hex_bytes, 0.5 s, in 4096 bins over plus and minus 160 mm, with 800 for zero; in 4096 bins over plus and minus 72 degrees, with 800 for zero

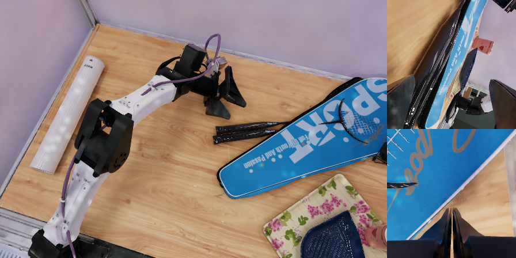R 550 714 197, 22 92 34, 84 0 -54, 0. L 125 675 343, 91 38 -15, 38 -93 -3, 86. Camera 745, 0 93 37, 100 0 0

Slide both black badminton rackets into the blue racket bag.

800800800800800800FFF63A8A09C380A79482A012
